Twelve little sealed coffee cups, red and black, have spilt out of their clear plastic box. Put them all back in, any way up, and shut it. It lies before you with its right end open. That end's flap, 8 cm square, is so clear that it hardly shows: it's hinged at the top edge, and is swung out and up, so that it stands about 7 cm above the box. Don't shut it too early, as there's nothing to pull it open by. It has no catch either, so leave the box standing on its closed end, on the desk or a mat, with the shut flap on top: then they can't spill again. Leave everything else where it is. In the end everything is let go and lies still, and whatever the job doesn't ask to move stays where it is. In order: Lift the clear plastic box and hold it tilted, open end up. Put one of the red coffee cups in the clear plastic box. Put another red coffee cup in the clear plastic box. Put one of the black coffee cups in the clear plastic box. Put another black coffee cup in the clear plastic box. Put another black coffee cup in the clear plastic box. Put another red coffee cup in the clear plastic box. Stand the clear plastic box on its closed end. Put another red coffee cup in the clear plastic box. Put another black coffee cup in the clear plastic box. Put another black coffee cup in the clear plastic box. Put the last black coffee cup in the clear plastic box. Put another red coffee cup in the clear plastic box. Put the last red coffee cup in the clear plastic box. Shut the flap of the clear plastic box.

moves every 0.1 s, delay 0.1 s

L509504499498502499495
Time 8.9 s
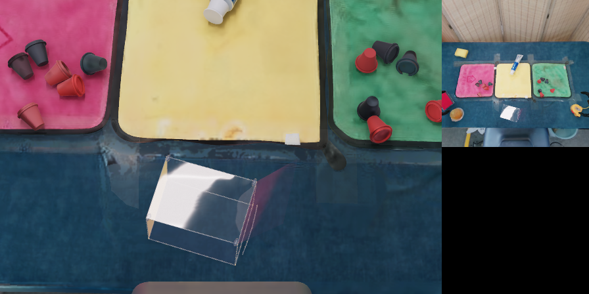C565 R593660328433562541510453588102e619591251 L408657333553570549494446584101e380592254

L517508498495503498495
L532514496491506497500
L542518495489508496500
L548521494488509496500
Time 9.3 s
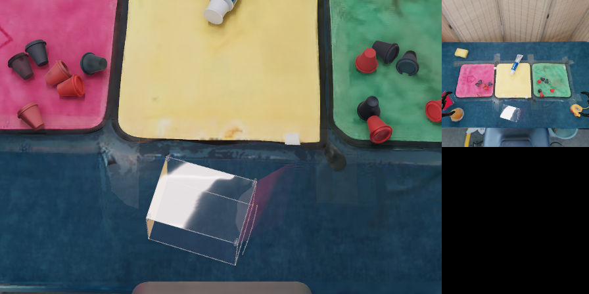C565 R593660328433562541510453588102e619591251 L420662332559572537499455589099e381592257

L549522494487509495500
L550522494487509495500
L549522494487509495500
L550521493486509495500
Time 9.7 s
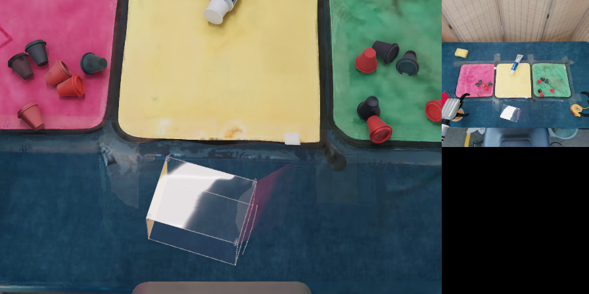C565 R593660328433562541510453588102e619591251 L440671329567572516508472596099e383593265

L550521494487509495500
L551520494487509494500
L550521494487509495500
L546518495489508496500
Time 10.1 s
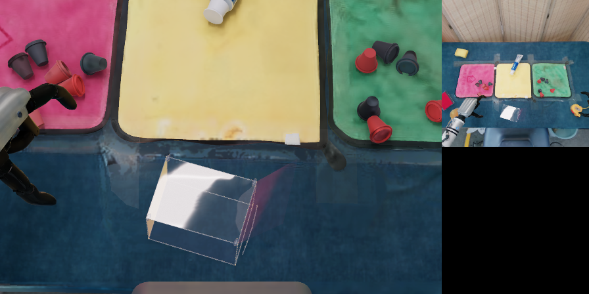C565 R593660328433562541510453588102e619591251 L460679327573568493518490598099e387597275

L541517496490508496500
L530513497492506497500
L521508498495504498500
L510504499
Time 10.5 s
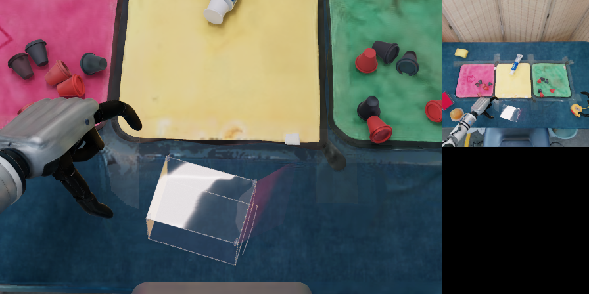C565 R593660328433562541510453588102e619591251 L472685325575563480526500596099e392600283

L504501500
hold
hold
hold
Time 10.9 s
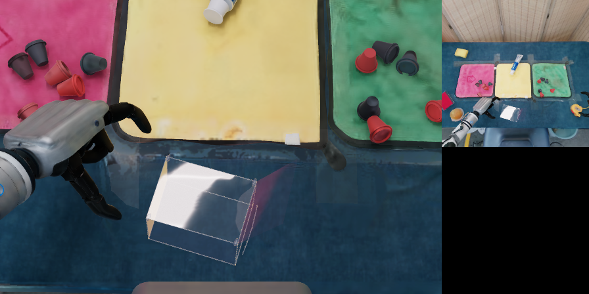C565 R593660328433562541510453588102e619591251 L473685325575563479527500596099e394602285

L508508496
L514517492
L519522489
L520522491
L517517493
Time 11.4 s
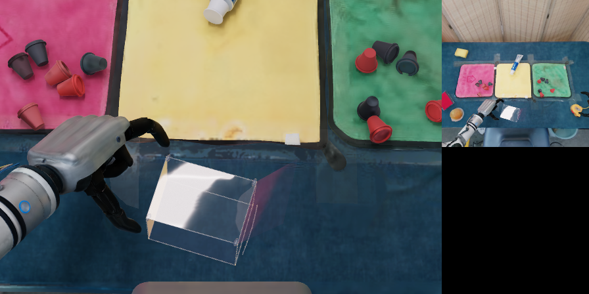C565 R593660328433562541510453588102e619591251 L480693322575563479527500596099e397610285

L513512495
L506506498500500501474
L502503499500500501474
L500501500500500500493
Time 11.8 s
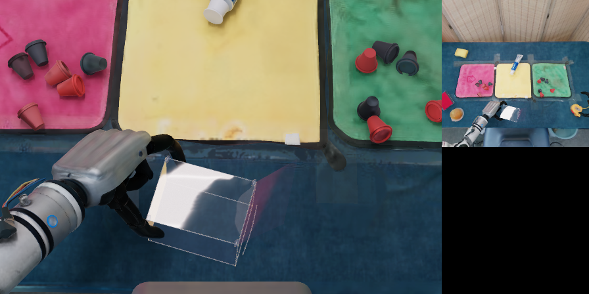C565 R593660328433562541510453588102e619591251 L484695321575563479527500596080e400615285

L500501499500500500495
L499500499500500500495
L499500499500500500495
L499500499500500500505
hold
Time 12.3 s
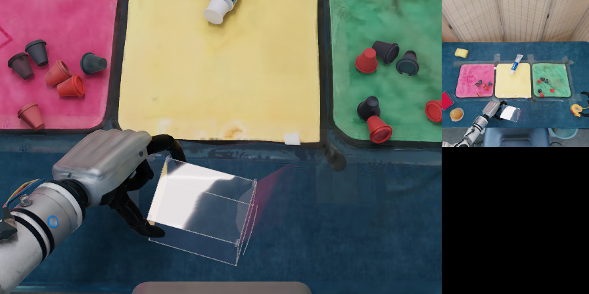C565 R593660328433562541510453588102e619591252 L484695321575563479527500596080e400615285

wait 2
R494505507498499498500
R488511514497498496500
R478518527494497493500 L500490502500499499500
R471524535492496490500 L500481503499499497500
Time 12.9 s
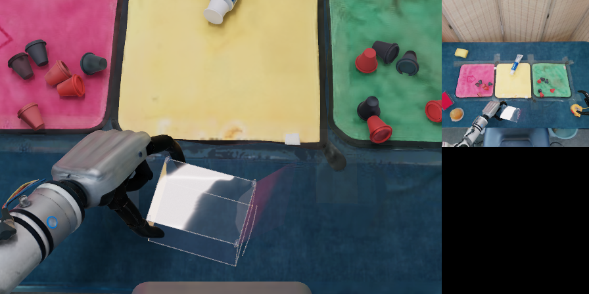C565 R589665333438569537505457590102e618592257 L484694321575563479526500596080e399614285

R465525539491495490500 L498476510500496493500
R465527539490495490500 L496477514500494489500
R464527539490495491500 L491489519499492485500
R464527539491495491500 L487501524498491482500
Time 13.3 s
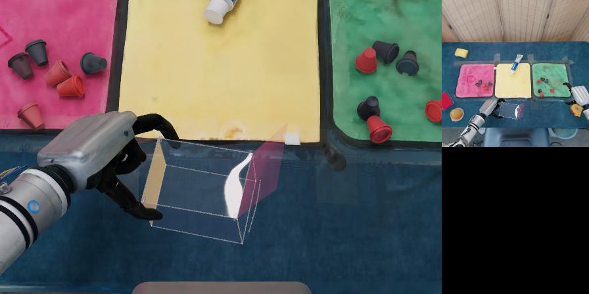C565 R576677349449583522492469595102e614593271 L482686326586548485518498598080e396613282

R463527539491495490460 L484507525499490482500
R464527540490495490460 L487507524499490482500
R463527540490495491470 L489506522499491484500
R464527539491495490486 L490505520500493486500
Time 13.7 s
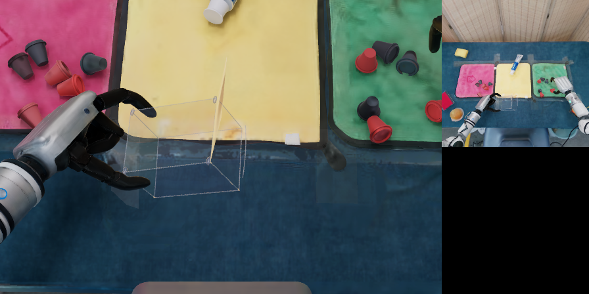C565 R563689365462592508482485597053e603595288 L476688336597522499502499600080e396619276

R465525535492496490500 L494503515500495489500
R468523531492496491500 L496502511501496494500
R476518522493497494500 L499500506501498497500
R483513515495498496500 L500499503
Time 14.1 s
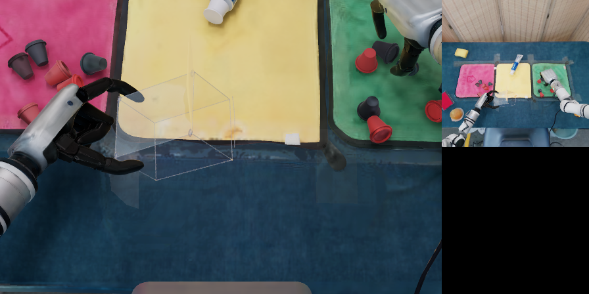C565 R551698378474597496475497597046e588597302 L474689341599511504496500600080e398623274

R493507507498499498500
R497502502
hold
hold
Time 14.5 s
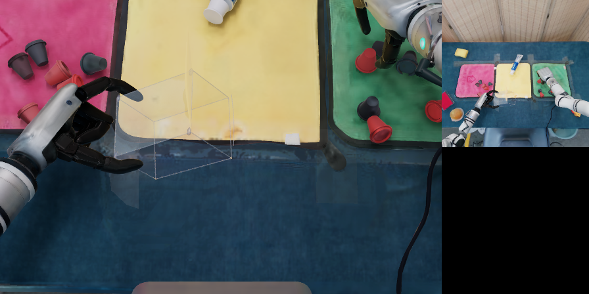C565 R549699380476597494474499597046e583599304 L474689341599511504496500600080e398624274

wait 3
R499511500
R498522500
R498524498
R499519499
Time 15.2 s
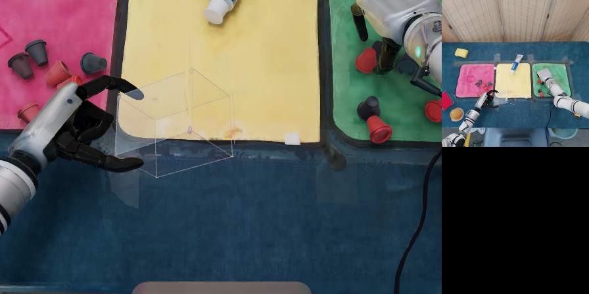C565 R549706379476597494474500597046e582604304 L474689341599511505496499600080e398624274

R500509501500500500460
R499503500500499500460
R499499501500500500477
R500500500500500500477
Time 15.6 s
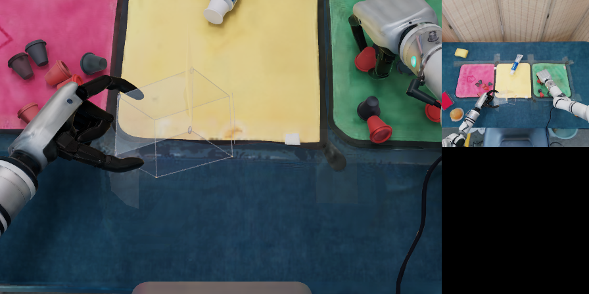C565 R549709380476597494474500597028e581607303 L474689341599511505496499600080e398624274

R499500500500500500477
hold
hold
hold
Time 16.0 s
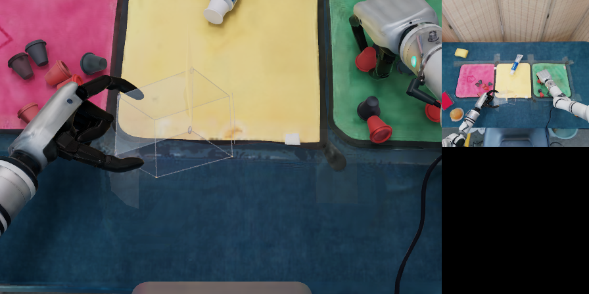C565 R549709380476597494474500597028e581606303 L474689341599511505496499600080e398624274

hold
R499488500
R499476500
R497464499501500502490
R493459495501501503490
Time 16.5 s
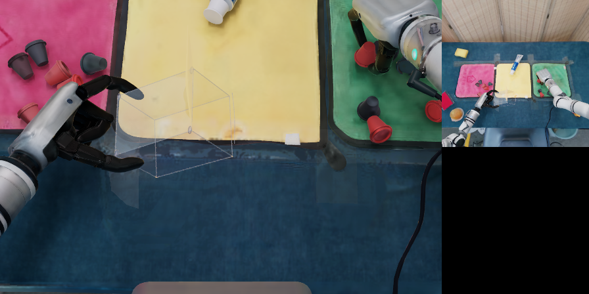C565 R547701378475597494474500597028e583600304 L474689341599511505496499600080e398624274

R479467484502501508490
R468476476503500512490
R462483468502500514490
R462481470503501515490
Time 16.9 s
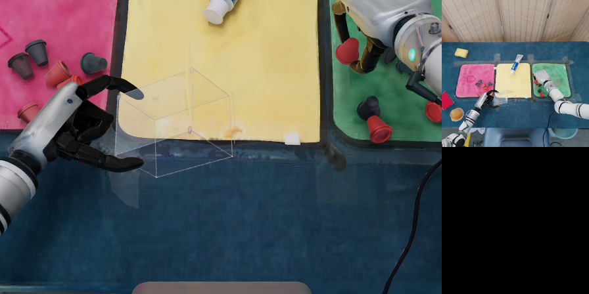C565 R535690369461592496474494596028e587594303 L474689341599511505496499600080e398624274

R461481470503501515490
R460482469503501515490
R459482469503500515490
R459482469503500515490
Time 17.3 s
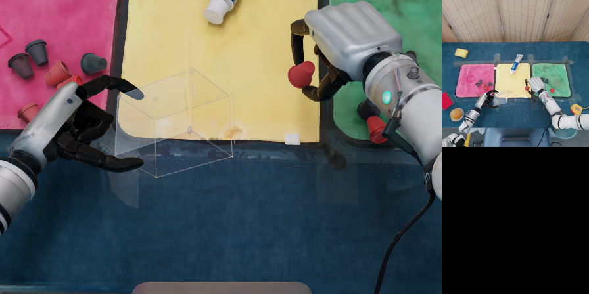C565 R518683355443582499477485596028e589600300 L474689341599511505496499600080e398624274

R460485471503501514490
R462488473502501513490
R467500483501501509490
R470511492501500505490
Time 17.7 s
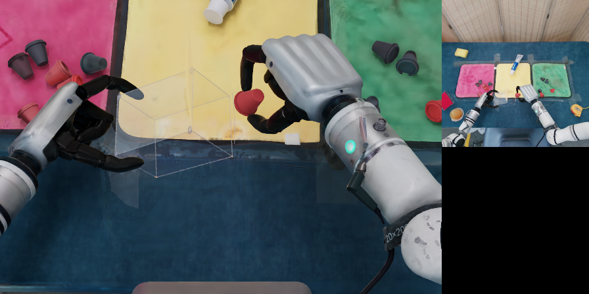C565 R503679344429571502481479596028e586611298 L474689341599511505496499600080e398624274

R479513498
R486510500
R494505502501501500521
R497500501500501500521
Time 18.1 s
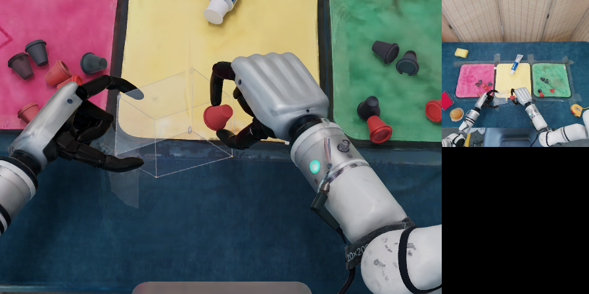C565 R497684343428570502481478596028e581618298 L474689341599511505496499600080e398624274

R500498502500500500517
R500499502500500501506
hold
hold
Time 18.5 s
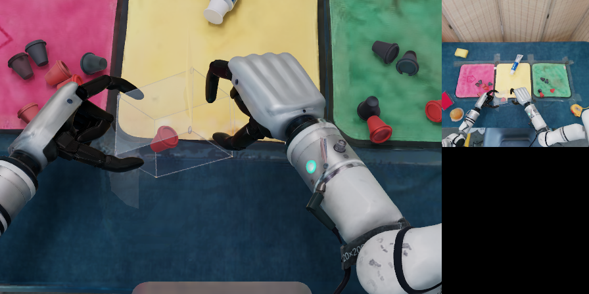C565 R496683344428569502482478596038e581618298 L474689341599511505496499600080e398624274

hold
hold
R508492500
R516484500
R529487504501498496500
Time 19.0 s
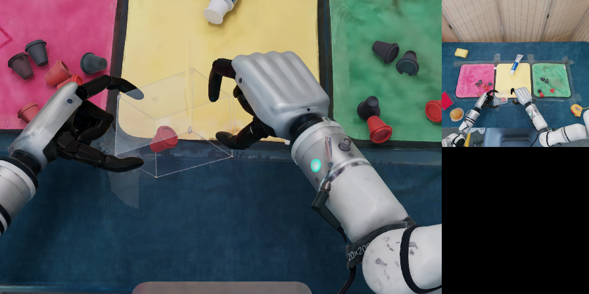C565 R499680344428569502481478596038e584614298 L474689341599511505496499600080e398624274

R538494506501496493500
R547506509500494490500 L500500499500500499500
R550514510500492488500
R553518512501492487500 L500501499499500499500
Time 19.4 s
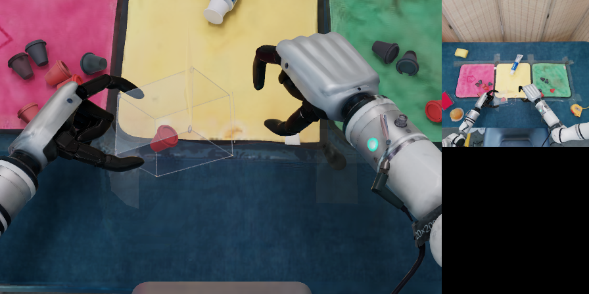C565 R516681347436577497471480594038e593603297 L474689341599510504496499600080e398624274

R553518512501492487500 L500501498
R553518511500492487500 L500501498500500498500
R553517511500492486500
R552517511501491486500
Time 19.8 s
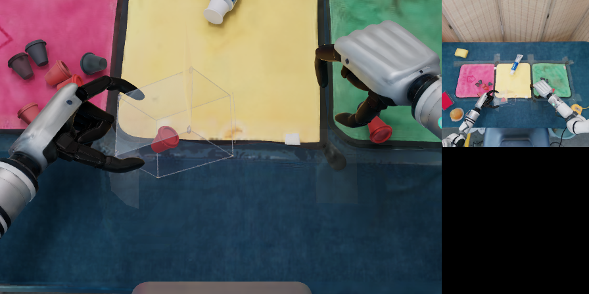C565 R537688352451587491458486590038e598595294 L474689341600509504496499600080e399624274

R552517511501491487500 L500499499499500498500
R553518511501491486500
R553518511501491486500
R546515510501492488500
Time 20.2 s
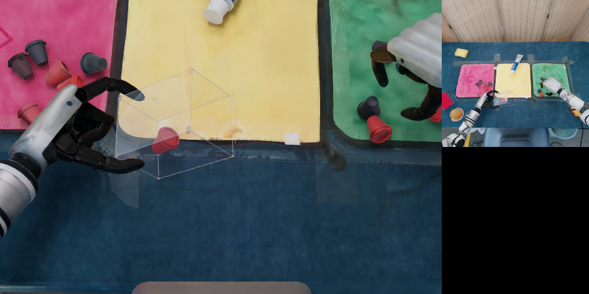C565 R558695358468594487446493584038e599593294 L474689340600507504496500600080e399624274

R539513508501492489500 L500500500500499498500
R527510506500494492500
R519507504500496494500
R507504501500497497500
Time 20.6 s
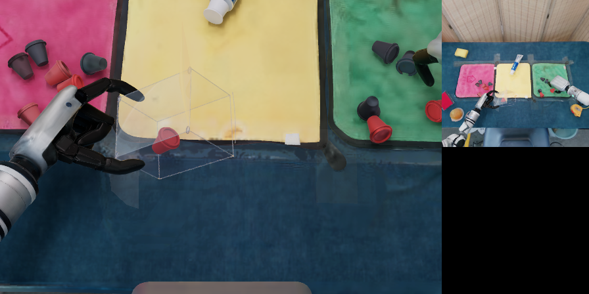C565 R571699360480597485440500580038e597595295 L474689340600506505495500600080e399625274

hold
hold
hold
hold
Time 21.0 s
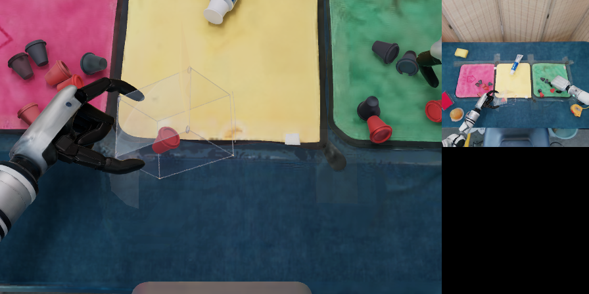C565 R571700360481597485439500579038e596597295 L474689340600506505495500600080e399625274

R499510500
R498520499500501501500
R499523496
R500519498
R501510500500500500460
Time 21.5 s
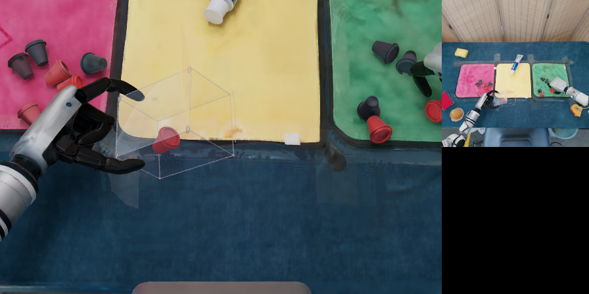C565 R571707361480597485439500579039e595603295 L474689340600506505495500600080e399625274

R500504498500500500460
R501501499500500500481
R500500499500500500481
R501500500500500500481
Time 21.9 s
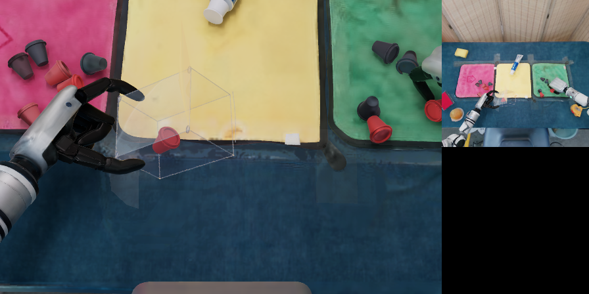C565 R571708360481597485439500579024e595605295 L474689340600506505495500600080e399625274

hold
hold
hold
R500489499
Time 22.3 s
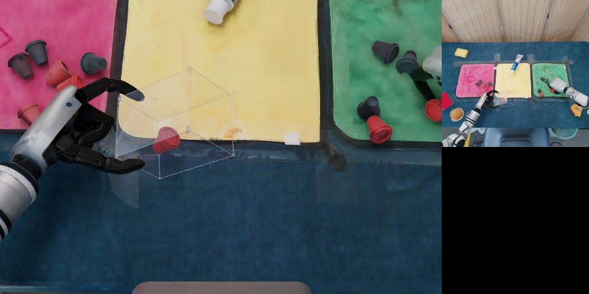C565 R571708360480597485439500579024e595603295 L474689340600506505495500600080e399625274

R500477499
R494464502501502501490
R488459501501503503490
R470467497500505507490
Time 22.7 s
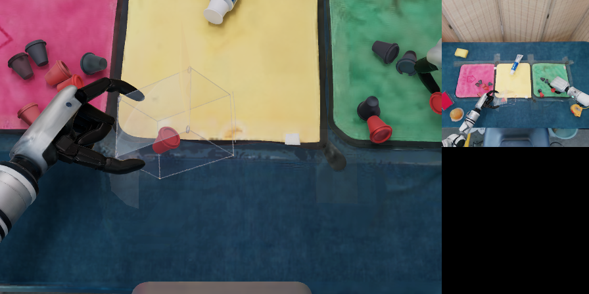C565 R568696359478597485440499580024e598594294 L474689340600506505495500600080e399625274

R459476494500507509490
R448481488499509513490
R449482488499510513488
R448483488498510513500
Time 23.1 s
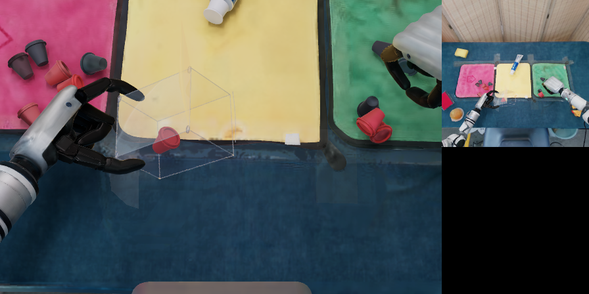C565 R549688354465593489449491585000e600589293 L474689340600506505495500600080e399625274

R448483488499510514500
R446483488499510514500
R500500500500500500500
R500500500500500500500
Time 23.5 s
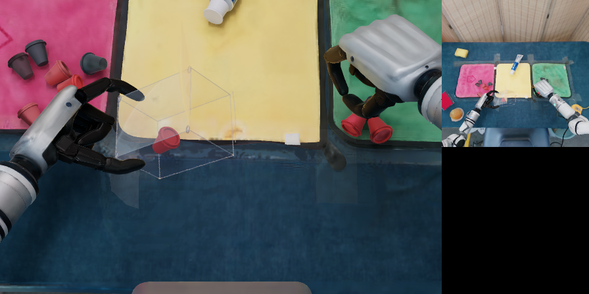C565 R533683350452587491457486589000e600591293 L474689340600506505495500600080e399625274

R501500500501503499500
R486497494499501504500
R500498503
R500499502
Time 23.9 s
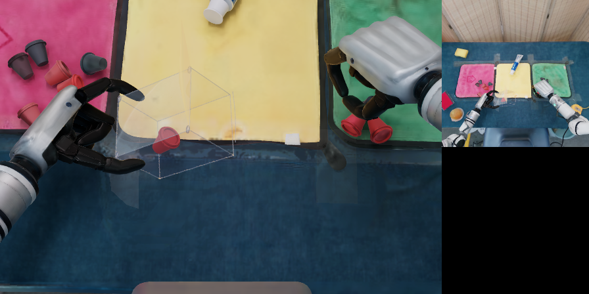C565 R534683350453588493459485590000e599592294 L474689340600506505495500600080e399625274

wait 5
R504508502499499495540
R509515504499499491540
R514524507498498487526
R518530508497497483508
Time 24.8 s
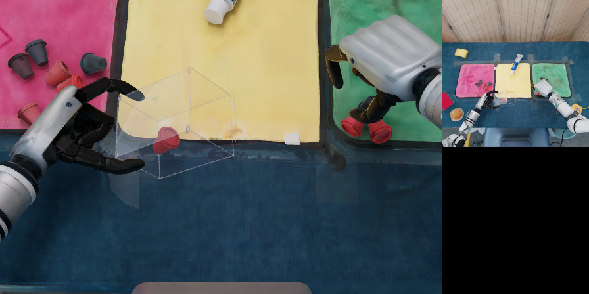C565 R538689353463592492457491590035e597592296 L474689340600506505495500600080e399625274

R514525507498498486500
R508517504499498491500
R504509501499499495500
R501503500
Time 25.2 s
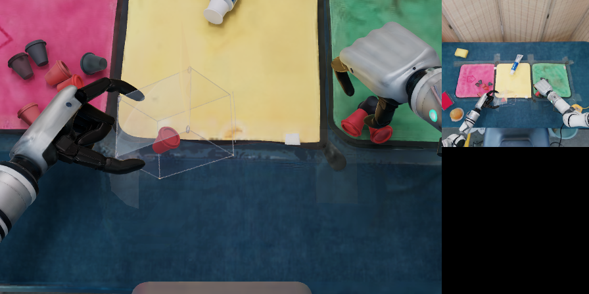C565 R542697355477597489454499589036e592592300 L474689340600506505495500600080e399625274

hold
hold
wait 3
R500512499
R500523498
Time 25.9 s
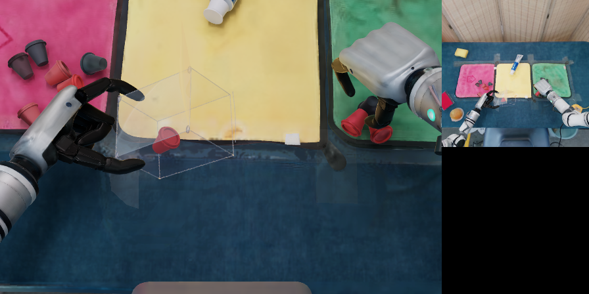C565 R542698355478597489454499589036e591594300 L474689340600506505495500600080e399625274

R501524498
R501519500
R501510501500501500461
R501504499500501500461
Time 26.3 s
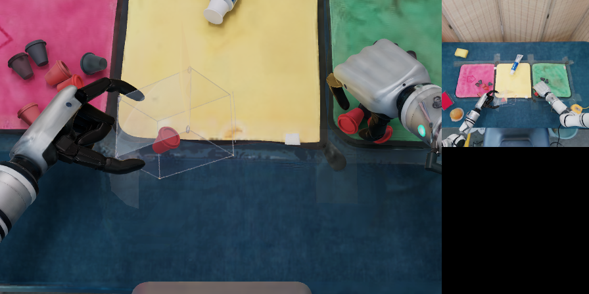C565 R542706354478597489454500589023e590600300 L474689340600506505495500600080e399625274

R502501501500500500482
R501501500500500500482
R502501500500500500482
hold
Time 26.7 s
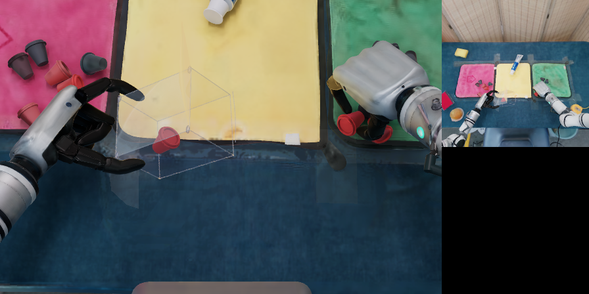C565 R542706355478597489454499589023e590601300 L474689340600506505495500600080e399625274

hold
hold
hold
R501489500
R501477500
